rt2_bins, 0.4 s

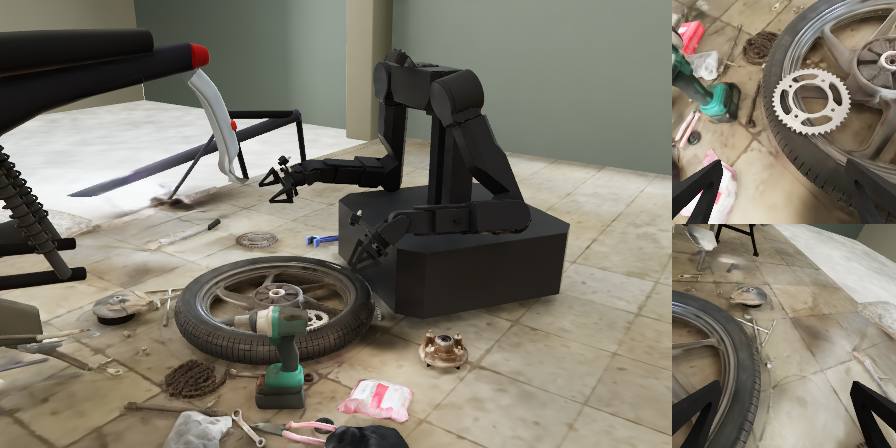R 446 -241 307, 94 0 -35, 11 -95 30, 99. L 351 302 247, 76 -5 -65, -28 -93 -24, 95. Camera 917 1678 908, -33 -88 -34, -94 35 0

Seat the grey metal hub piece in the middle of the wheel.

0 128 128 128 128 128 128 2 93 157 114 129 156 121 25
